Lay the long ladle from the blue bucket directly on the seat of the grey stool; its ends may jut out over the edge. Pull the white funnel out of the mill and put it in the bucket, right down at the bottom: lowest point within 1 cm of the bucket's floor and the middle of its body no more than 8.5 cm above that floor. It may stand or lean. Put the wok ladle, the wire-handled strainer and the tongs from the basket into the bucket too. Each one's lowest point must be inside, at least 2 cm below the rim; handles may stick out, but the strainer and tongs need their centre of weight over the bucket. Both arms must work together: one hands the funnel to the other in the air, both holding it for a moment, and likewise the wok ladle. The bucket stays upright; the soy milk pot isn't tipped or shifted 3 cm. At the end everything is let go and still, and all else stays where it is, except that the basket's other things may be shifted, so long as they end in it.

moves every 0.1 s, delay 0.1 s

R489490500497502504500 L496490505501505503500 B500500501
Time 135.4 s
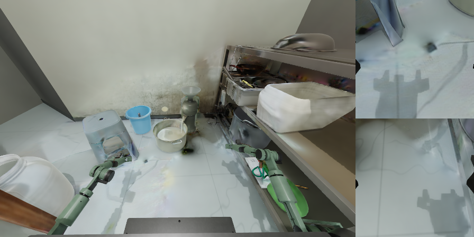C536 R608683411500564577600498501077e611643272 L391699396503567574600500497077e382645256 E500536

R479484498493505509500 L490482509501510506500
R470476499491506512500 L485476513501513508500
R466472499490506513500 L481472515501515510500
R464470500490507514500 L482471516501515510500
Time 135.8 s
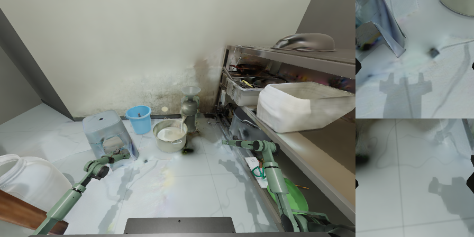C536 R596673411495573568599514492077e602641282 L387689401509566574597511478077e368641261 E500536

R464471499490507514500 L483471516502515509500
R463470500490506514500 L482470516502515509500
R464470500490506514500 L482470516502515509500
R463469500490507514500 L483469516502515510500
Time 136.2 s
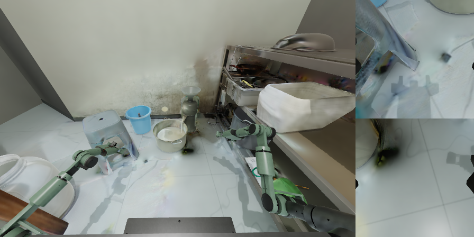C536 R581659411486580558592533478077e591633297 L381676408518566573586526456077e349631271 E500536

R463469499489507514500 L483469516501515510500
R463470499489506514500 L483469517501515509500
R463470499490506514500 L481468517502515509500
R463470499490506514500 L483469517502515509500
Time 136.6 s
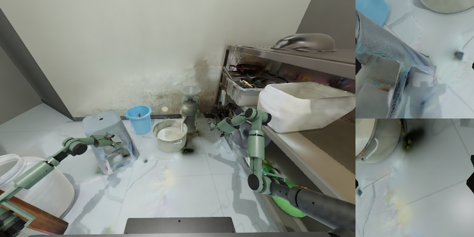C536 R565646411474584548580546462077e581623310 L376663415526567570568539438077e334616282 E500536

R463470499490506514500e488475524 L483468517502515509500
R462469499490506514500e490475522 L483467517502515509500
R464470499490506514500 L483467516502514509500
R463469499490506514500 L484467517502514508500
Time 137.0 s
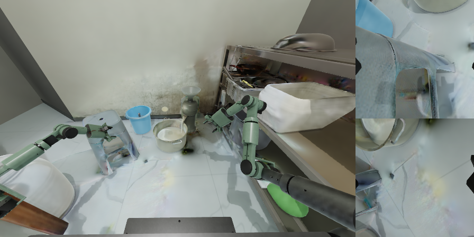C536 R549633411460583539564555447077e575612320 L370650422531569565544550425077e327602292 E500536

R462470499490506514500 L484467517501515508500
R462470499490506514500e492478514 L486466517501515508500
R463470499490506514500e495480512 L485466518502514508500
R470475499491505511500 L488471515502512507500
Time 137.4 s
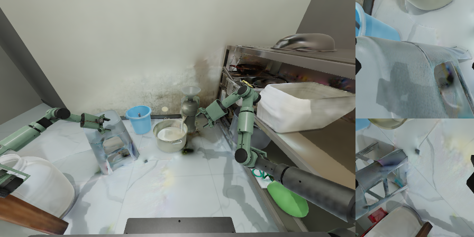C536 R533619410447579531546558432077e569602325 L364638429536573558518556419077e327591303 E500536

R476481499493504509500 L490477511502509505500
R487491498497501505500 L494486506501505502500
R496499498e505501502 L497495502
R500502499e507503501
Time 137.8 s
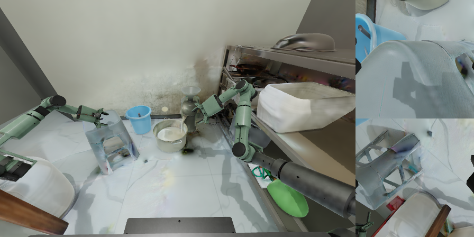C536 R526613410441575529539558428077e567598327 L362632432537574556508558419077e328586309 E500536

R501502499
R500502499
R500502499 L498499499
hold
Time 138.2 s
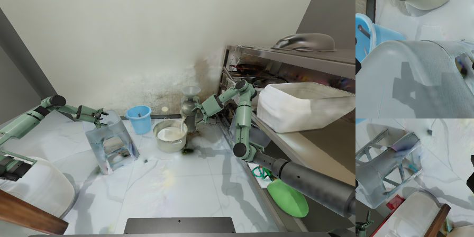C536 R526614410441576528539557428077e568598328 L362632432538574556508558419077e328586309 E500536

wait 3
B505502499
B509504497
B514506496
B517507496
B519507496
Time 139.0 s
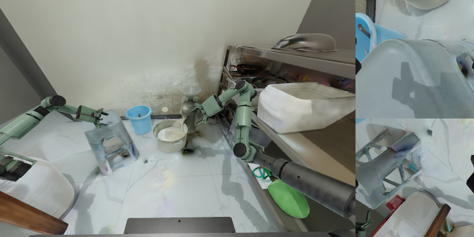C536 R524617408441576528539557428077e566601326 L360635429537574556508558419077e327589306 E500536

B519507495
B519508495
B519508494
B518508494
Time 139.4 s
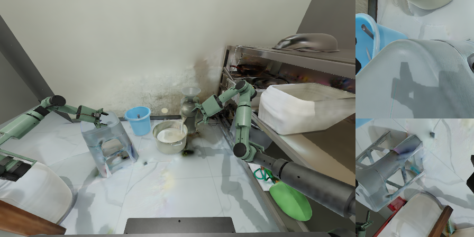C535 R526619414441576528539557428077e568603331 L361636436537574556508558419077e328590312 E500536

B518508494
B518508494
B518507494
B519507494
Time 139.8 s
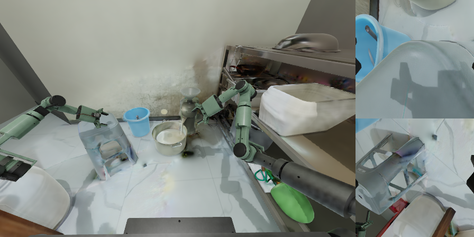C536 R523616408441576528539557428077e564600325 L358634430538574556508558419077e325588307 E500536

B519507495
B519508495
B519508494
B518508494
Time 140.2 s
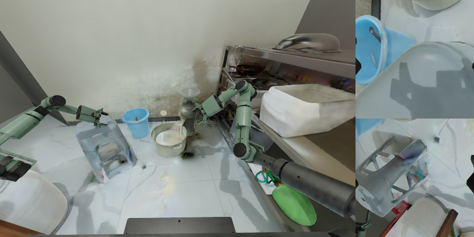C535 R528614416441576528540557428077e571598333 L364632437537574556508558419077e331586313 E500536

B518508494
B518508494
B519508495
B519508495
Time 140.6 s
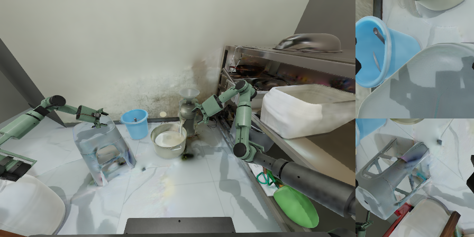C536 R522618411442576529538557427077e562602328 L358636436539574555506558418077e322590314 E500536

B519508495
B519507494
B518507494
B518507494
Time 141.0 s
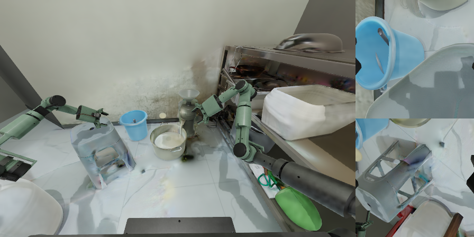C535 R525612417441576529538557427077e565596333 L361630441538574555507558418077e326584318 E500536

B518508494
B518508494
B519508495
B519508495
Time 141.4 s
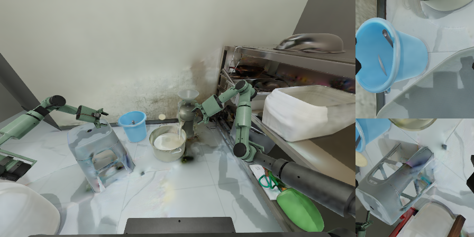C535 R527613414441576529538557428077e568597331 L362631438538574555507558419077e328585315 E500536

B519508495
B519508494
B518508494
B518508494
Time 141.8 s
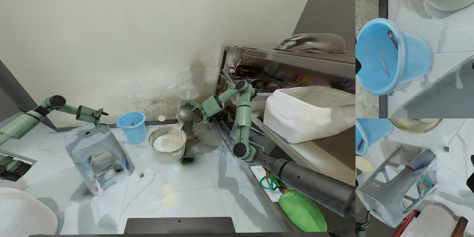C536 R527614409441576528539557428077e569598326 L363632430537574556508558419077e330585306 E500536

B518507494
B518507494
B519507495
B519508495
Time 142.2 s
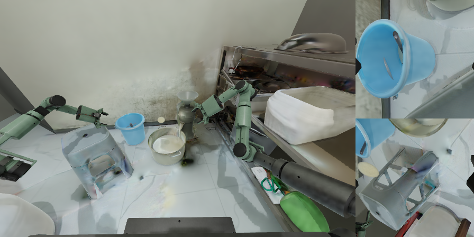C536 R526617411441576528539557428077e568601328 L362635433538574556508558419077e328589310 E500536

B519508494
B519508494
B518508494
B518508494
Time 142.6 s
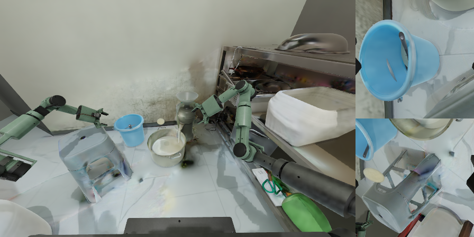C536 R528616417441576528539557428077e570600334 L363633438537574556508558419077e330587315 E500536

B518508494
B518508495
B519508495
B519508494
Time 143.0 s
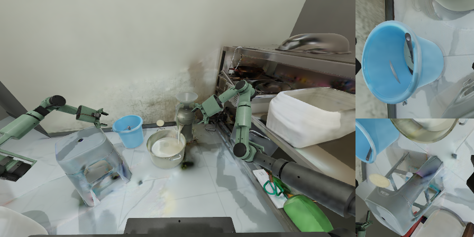C536 R527615413441576528539557428077e569600330 L362633434537574556508558419077e329587311 E500536

B519508494
B519507494
B518507494
B518507495
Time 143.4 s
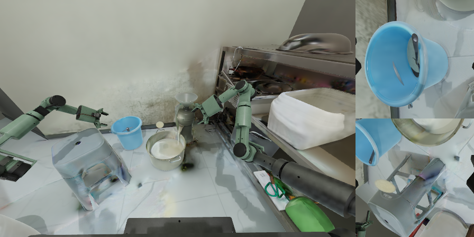C535 R532614413441576528539557428077e574598330 L368632436538574556507558419077e334586313 E500536

B518508495
B518508495
B519508494
B519508494
